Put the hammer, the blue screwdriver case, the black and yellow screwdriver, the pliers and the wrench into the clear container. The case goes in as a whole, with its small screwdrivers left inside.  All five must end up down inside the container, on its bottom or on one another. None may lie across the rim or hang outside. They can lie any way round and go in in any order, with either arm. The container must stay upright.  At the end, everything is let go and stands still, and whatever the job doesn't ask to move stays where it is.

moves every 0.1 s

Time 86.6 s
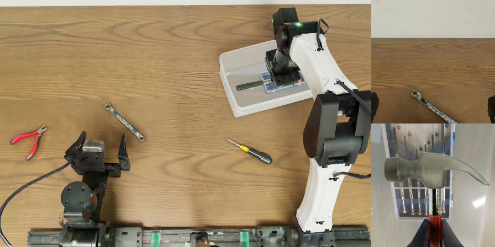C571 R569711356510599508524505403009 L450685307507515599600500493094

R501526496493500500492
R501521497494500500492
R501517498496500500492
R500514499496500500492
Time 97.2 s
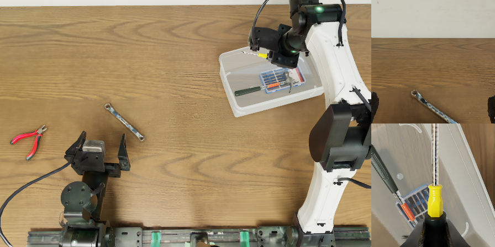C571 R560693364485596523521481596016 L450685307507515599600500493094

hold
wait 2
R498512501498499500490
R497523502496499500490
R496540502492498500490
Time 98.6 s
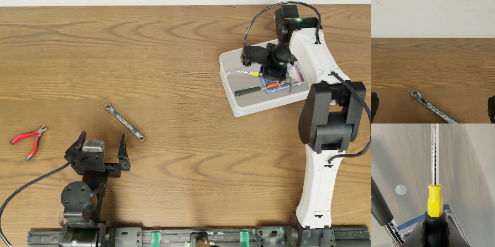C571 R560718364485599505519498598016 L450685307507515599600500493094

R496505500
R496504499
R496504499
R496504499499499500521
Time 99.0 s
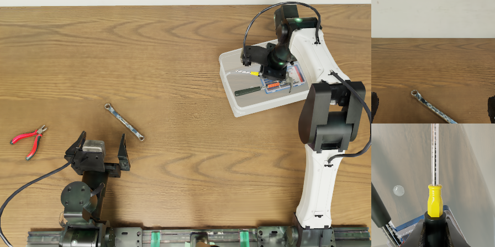C571 R560718364485599505519498598018 L450685307507515599600500493094

R496504498499499500521
R496504498499499500516
R497502499
R498502499
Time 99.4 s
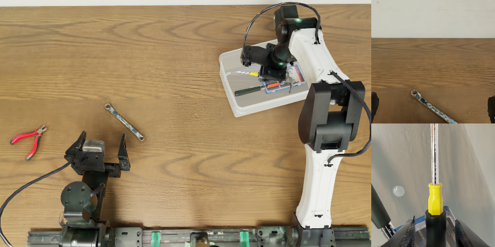C571 R560719364485599505519498598035 L450685307507515599600500493094

R498502499
R498502499
R498501499
hold
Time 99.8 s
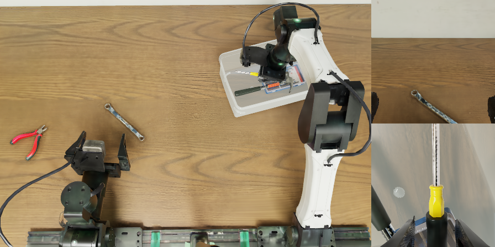C571 R559719364485599504519498598035 L450685307507515599600500493094

hold
hold
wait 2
R500489501502500500500 L493498497497497498500
R500477503505500500500 L485495494494494496500
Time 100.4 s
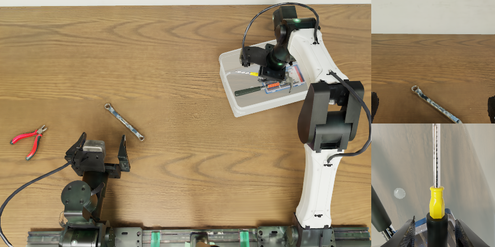C571 R559719364485599504519498598035 L449688306505520598600500495094

R500463503508500500500 L470483489490487490500
R500450504510500500500 L460471487488481485500
R492439500510502500500 L457470485487478480500
R485435498510503500500 L458473484488477478500
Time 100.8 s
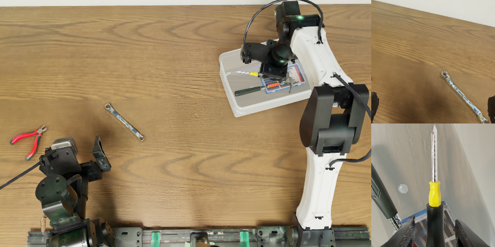C571 R558712363485598508518495598035 L434683300484538591597487522094

R465436490507507501500 L466477483494479480500
R451437484505511501500 L473479484499482483500
R438441480505514501500 L482483488502487487500
R433445480506517501500 L488485493503491490500
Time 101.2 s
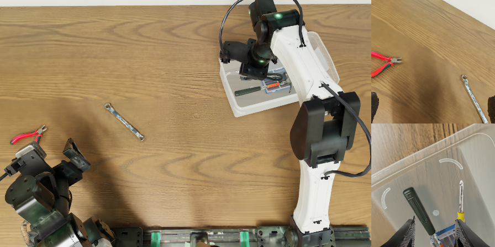C571 R539701356484599507522497598035 L423679294471547584586474545094

R432455478506519502500 L496489498503496494500
R433463477506520502500 L500492500502499496500
R434472476506520503505 L501493500
R434479476506520504505 L500493500
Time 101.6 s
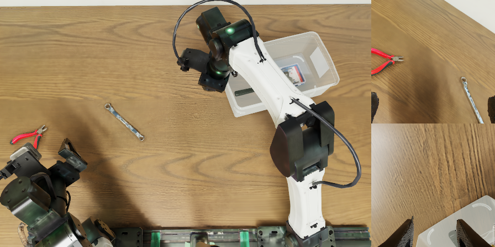C571 R513697346484598509532497595039 L422678293470547583583470547094

R434484476507521506505 L500493501
R435489474506521507500 L501493501
R436493473504521508500 L501495501
R435494474504521509500 L500497500
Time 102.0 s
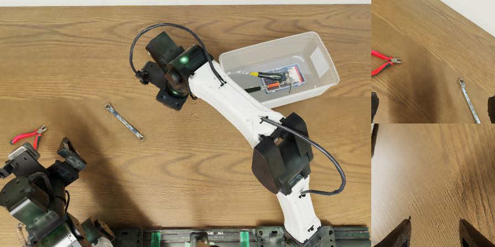C571 R487697335478596515543496590042 L423676294471546584583469546094

R437500476502522508500
R436507478500522508500
R443509486500521507500
R450504492501520508500
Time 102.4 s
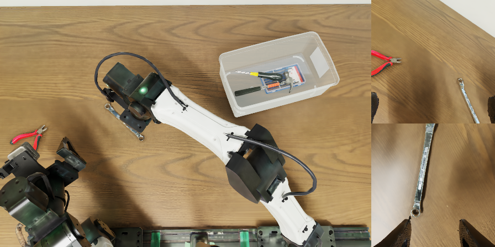C571 R467702324475595516554500584042 L422676294471546584583469546094

R466500502502517507500
R478499508503514506500
R489495511503510504500
R495492512504508502500
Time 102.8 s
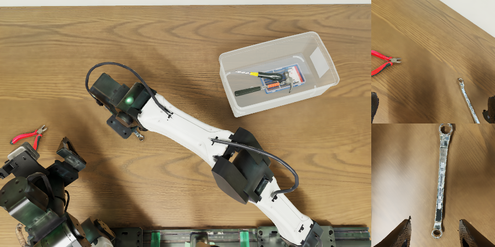C571 R459707322473595517563504578042 L422676294471546584583469546094

R496488511504505502500
R497486510505504502500
R498488509504504502500
R499488509504504501500
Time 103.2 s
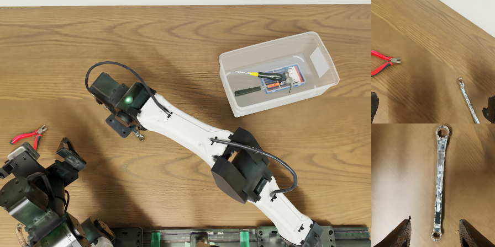C571 R458706323473594519565504576042 L422676294471546584583469546094

R498489507504503501500
R499492505503502501500
R501498501
hold
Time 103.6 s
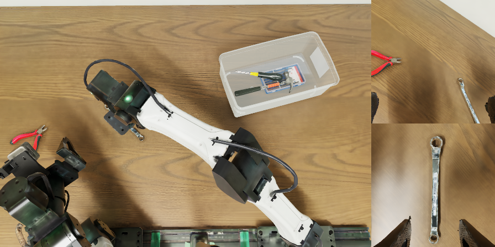C571 R458704325472593522566502575042 L422676294471546584583469546094

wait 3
R497511502499501500500
R493524505
R490540507499502498500
R491554507498502496500
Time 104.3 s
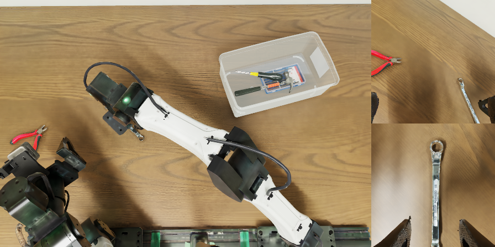C571 R455710326473593523567502574042 L422676294471546584583469546094

R493549506499502497500
R495536505500502498500
R497522504
R499520502
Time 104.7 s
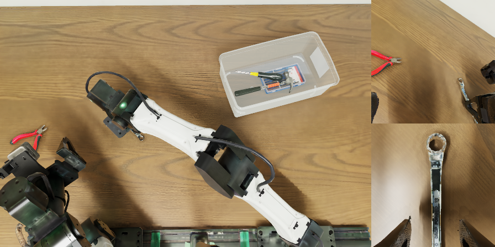C571 R454720328474594523569501573042 L422676294471546584583469546094

R500518501
R501515500
R502513499
R502511499
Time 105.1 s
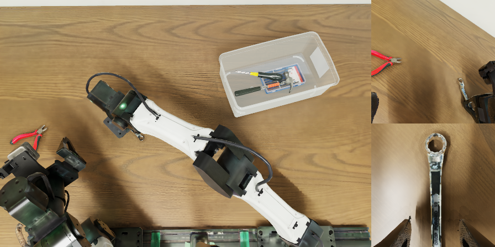C571 R453722328474594524569501573042 L422676294471546584583469546094

R502511499
R502511499
R502511499
R502509499
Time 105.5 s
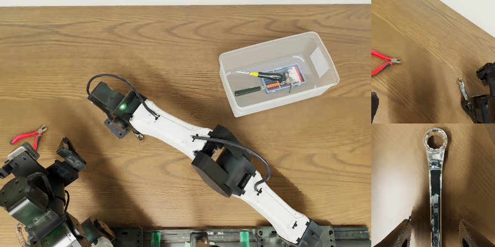C571 R454724328475594523569501573042 L422676294471546584583469546094

R501504500
hold
hold
hold
R501501500499500499460
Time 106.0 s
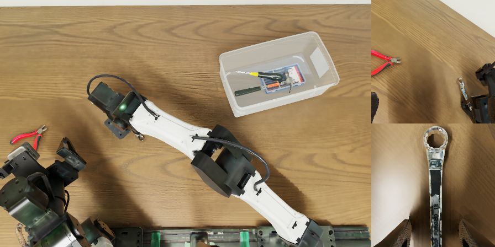C571 R454724328475594523569500573042 L422676294471546584583469546094

R501501500499500499460
R500500499499500500483
R500500499499499500492
R500501499499499500492
R500500499499499500492
R498488500500499502492
R495475503502500505492
R497465504503501506492
R499455506504503508492
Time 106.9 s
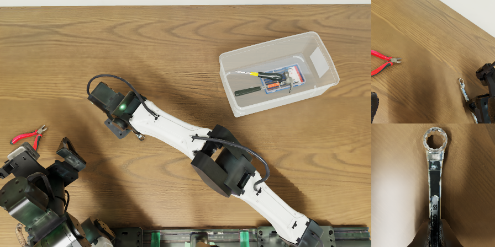C571 R454724328476594523569500572009 L422676294471546584583469546094

R518443509503514510492
R537431512503524512492
R558423521503537514492
R572422529503545515492
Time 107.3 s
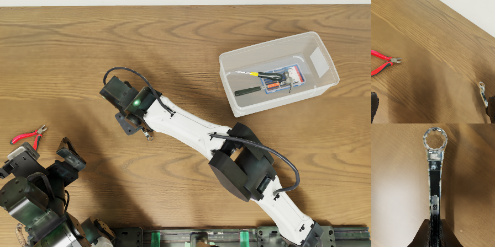C571 R467713329477594526583506555009 L422676294471546584583469546094

R582430530502551514492
R585440528502553512492
R587447524501554511492
R589451521501555510492
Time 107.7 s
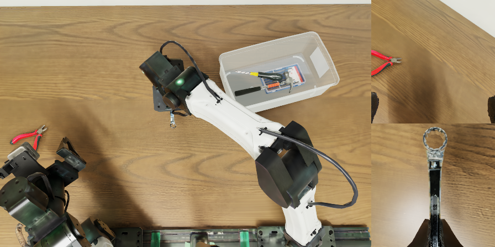C571 R494699337485593533599514505009 L422676294471546584583469546094

R591453521502557510492
R592454521503558509492
R593460520504560508492
R593465520505561507492
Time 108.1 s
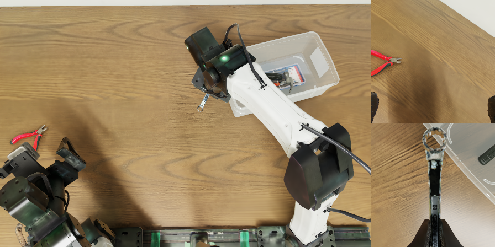C571 R519692342499595532588516455009 L422676294471546584583469546094

R589472520505562505492
R584475520506561503492
R570485521507555500492
R559503518504549498492
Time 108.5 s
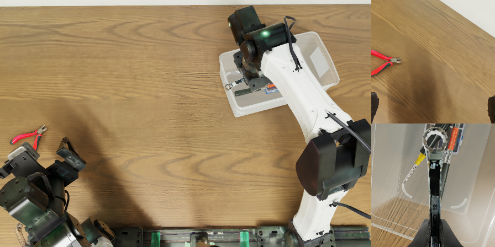C571 R548689348518596524540515410009 L422676294471546584583469546094

R543512511501536497492
R532509508502527496492
R519496507505516497492
R513489507506509497492
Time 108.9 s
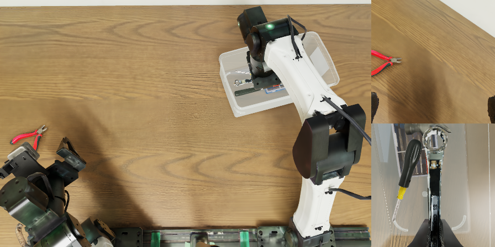C571 R556696348524596514517510402009 L422676294471546584583469546094

R510486506506505497492
R510487506505504497492
R510488505505503497492
R510488505505503497492
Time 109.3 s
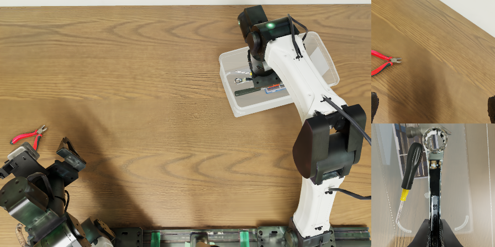C571 R556695349526596515514512402009 L422676294471546584583469546094

R508490504504502498492
R505490504503501499492
R502491503503500500492
R501493501
